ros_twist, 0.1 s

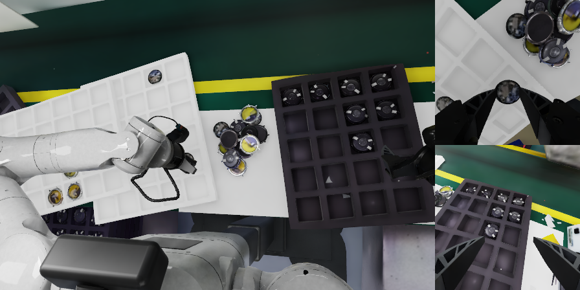R 263 -415 146, 54 20 -82, 38 -92 2, 89. L 229 123 67, 0 0 -100, -52 -86 1, 49. Camera 143 -197 865, 15 27 -95, 4 -96 -27

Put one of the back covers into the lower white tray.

right_twist: {linear: {x: 0.000, y: 0.000, z: 0.000}, angular: {x: 0.00, y: 0.00, z: 0.00}}
right_gripper: {position: 0.089}
left_twist: {linear: {x: 0.012, y: -0.018, z: -0.052}, angular: {x: 0.00, y: 0.00, z: 0.00}}
left_gripper: {position: 0.036}
